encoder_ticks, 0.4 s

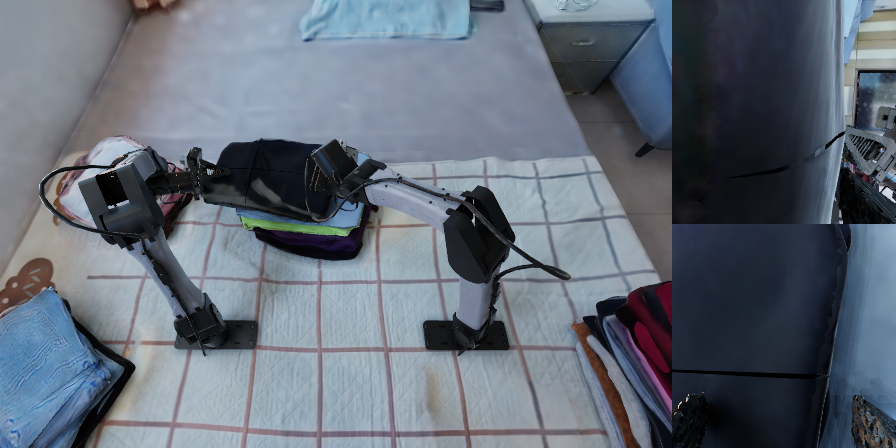R joints 46 109 86 -28 14 53, 376 26 135, 59 26 -76, -7 -92 -38, 73. L joints 25 123 88 -69 72 20, 401 319 124, 32 -90 -29, 2 -30 95, 58. Camera -137 -11 848, 48 2 -88, 1 -100 -2
2576,3292,3021,1730,2205,2647,73,2332,3452,3051,1268,2872,2270,58

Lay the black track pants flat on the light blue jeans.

2576,3292,3022,1731,2204,2647,72,2333,3450,3065,1250,2885,2284,17
